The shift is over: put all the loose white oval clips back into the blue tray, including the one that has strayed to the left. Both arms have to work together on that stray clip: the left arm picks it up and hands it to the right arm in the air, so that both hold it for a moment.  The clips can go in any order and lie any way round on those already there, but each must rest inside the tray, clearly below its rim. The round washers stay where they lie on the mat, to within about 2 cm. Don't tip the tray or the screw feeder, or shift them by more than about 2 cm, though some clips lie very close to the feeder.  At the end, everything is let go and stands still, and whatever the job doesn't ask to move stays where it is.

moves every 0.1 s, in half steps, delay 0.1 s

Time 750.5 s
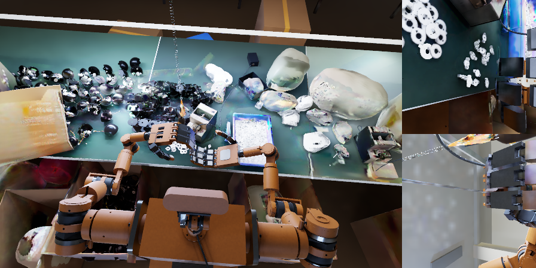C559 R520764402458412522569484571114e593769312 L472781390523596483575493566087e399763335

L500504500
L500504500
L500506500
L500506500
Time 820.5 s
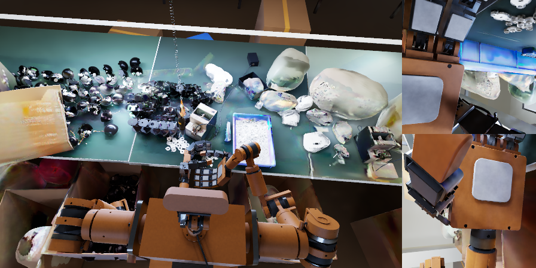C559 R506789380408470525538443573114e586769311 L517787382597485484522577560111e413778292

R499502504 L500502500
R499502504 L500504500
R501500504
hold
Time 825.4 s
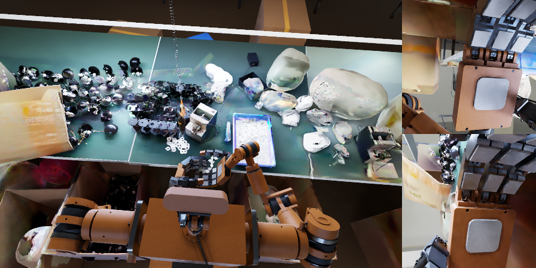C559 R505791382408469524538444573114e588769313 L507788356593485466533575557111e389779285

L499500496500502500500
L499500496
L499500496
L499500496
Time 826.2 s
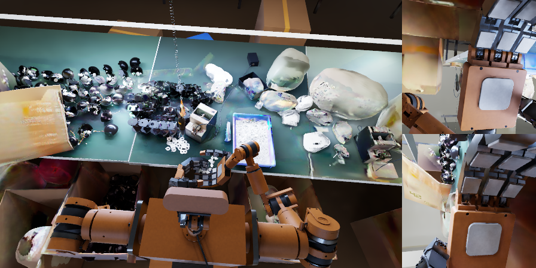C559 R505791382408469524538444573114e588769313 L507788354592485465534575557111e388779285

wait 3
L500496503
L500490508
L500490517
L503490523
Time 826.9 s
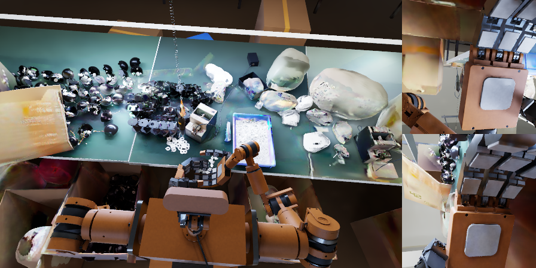C559 R505791382408469524538444573114e588769313 L507788354592485464534576556111e387779285

L501490524
L501490521
L500494514
L501498513
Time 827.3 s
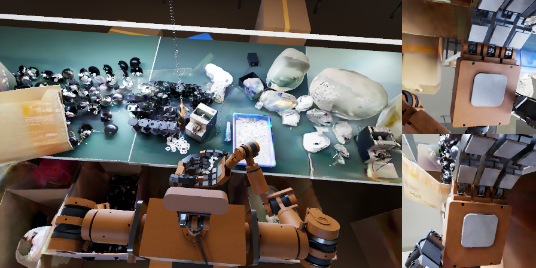C559 R505791382408469524538444573114e588769313 L507786358592485464534576556111e388779287

L504498516500498500500
L504496516
L503498514500496500500
L504498513
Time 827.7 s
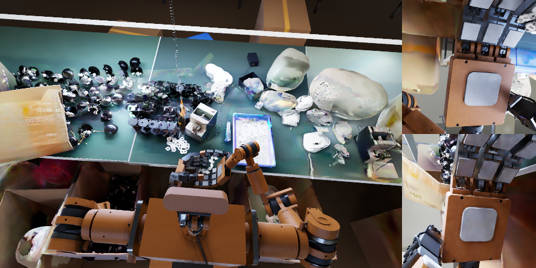C559 R505791382408469524538444573114e588769313 L508786361593485465533576556111e389779289

L503498511
L503498511499498499500
L503500508
L501500507500498500500
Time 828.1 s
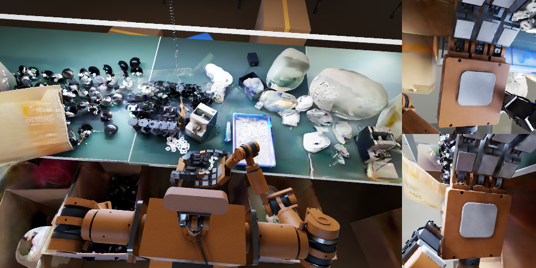C559 R505791382408469524538444573114e588769313 L508786364593485467532576556111e391779289

L501500507
L501498507
L501498507501498499500
L501498507
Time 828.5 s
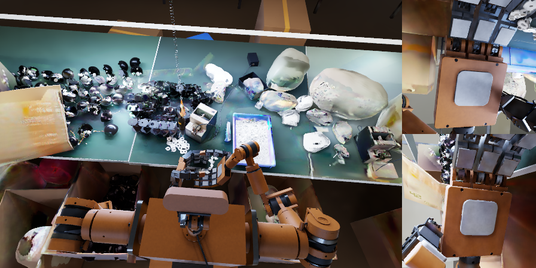C559 R505791382408469524538444573114e588769313 L509786365593485468532576557111e391779289

L501498504
L500498506
L500500506500498500500
L501500504
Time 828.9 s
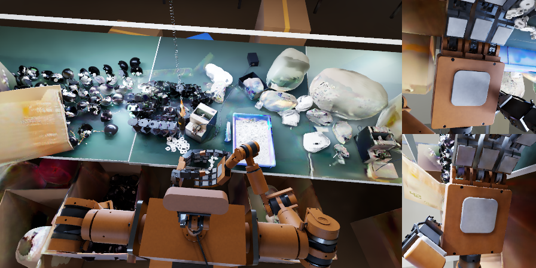C559 R505791382408469524538444573114e588769313 L509786366594485468531576557111e392779290

L501498504
L501498507
L503500506
L501498504500498500500
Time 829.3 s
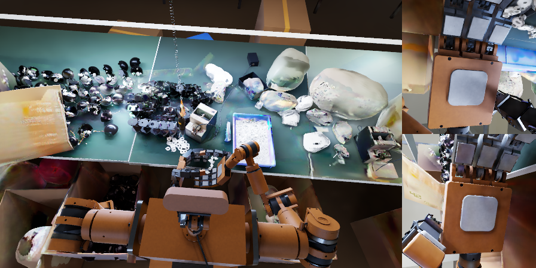C559 R505791382408469524538444573114e588769313 L509785367594485469531576558111e393779290

L501498504
L501498504
hold
hold
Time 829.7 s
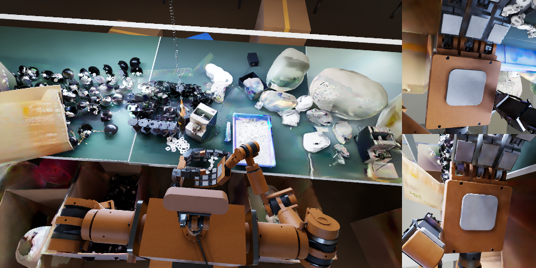C559 R505791382408469524538444573114e588769313 L510785368594485470531576558111e394779290

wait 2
L500502489
L500504477500502500500
L499506473500504500500
L500506472500506500500
L500502483
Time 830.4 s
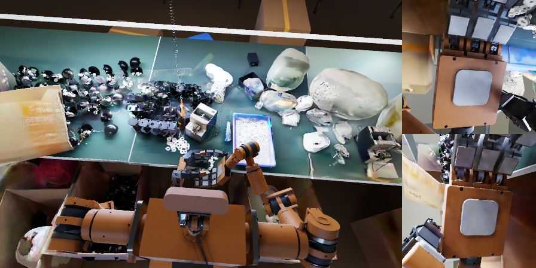C559 R505791382408469524538444573114e588769313 L510785364593485468532575558111e393779289

L497508486500504500500
L494514483500508500500
L499514490
L501512499
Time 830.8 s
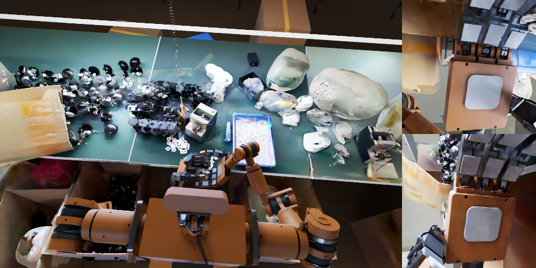C559 R505791382408469524538444573114e588769313 L509788361592485464534576556111e391779289

L507506499
L513502496
L513502493
L511500491
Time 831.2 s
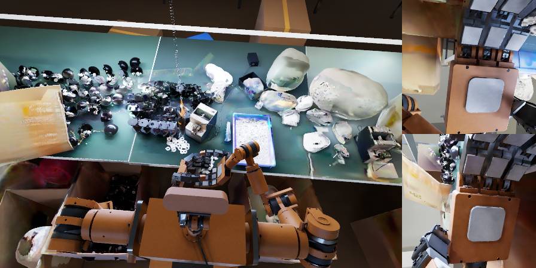C559 R505791382408469524538444573114e588769313 L511788361592485464534575556111e391779289

L506500489
L501500484
L499500484
L496502484
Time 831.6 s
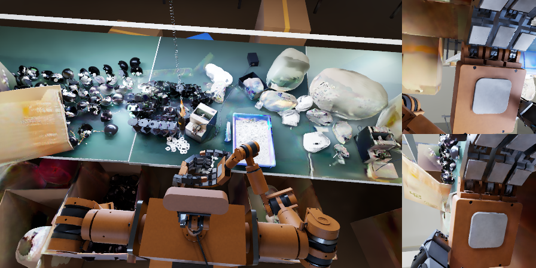C559 R505791382408469524538444573114e588769313 L512788358592485464535575556111e392779288

L497502492
hold
L500490500
L497482500
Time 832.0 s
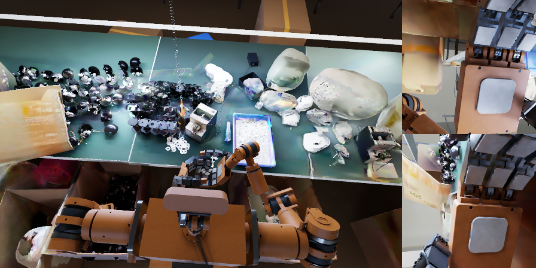C559 R505791382408469524538444573114e588769313 L512787357592485464534575556111e392779287

L493480510
L490484518
L493490516
L499496513500498500500
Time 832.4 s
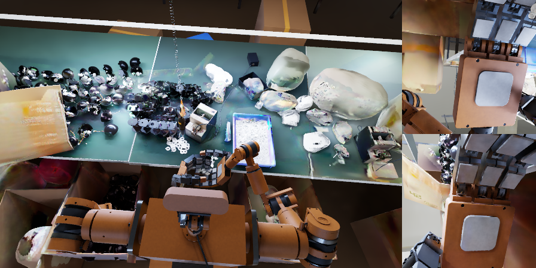C559 R505791382408469524538444573114e588769313 L510785358592485464534576556111e390779287

L501500516
L501498516500496500500
L500498514e511502494
L501498513
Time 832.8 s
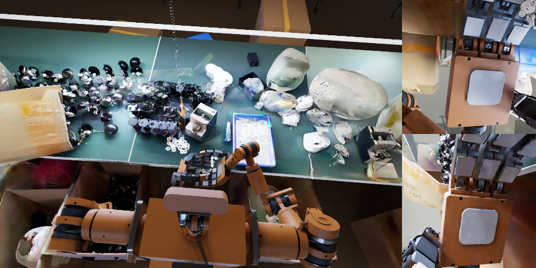C559 R505791382408469524538444573114e588769313 L510785362593486466532576557111e391779288

L499500513499496499500
L500500511
L501500510
L500500508
